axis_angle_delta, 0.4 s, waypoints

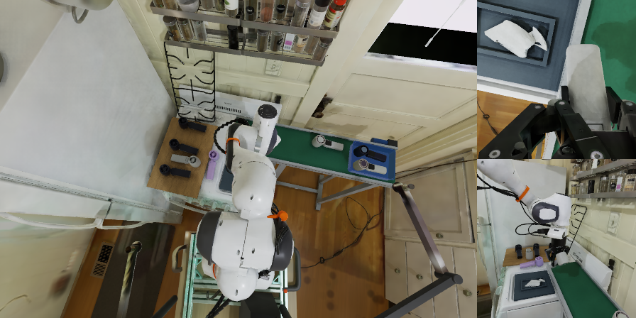R 521 -60 163, -1 5 -100, 100 3 -1, 39. Camera 132 -7 1152, 31 3 -95, 6 -100 -1

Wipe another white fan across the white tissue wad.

position: 4.7 -5.7 0.6; rotation: -0.96 0.00 -0.29 15.8; gripper: 0.0
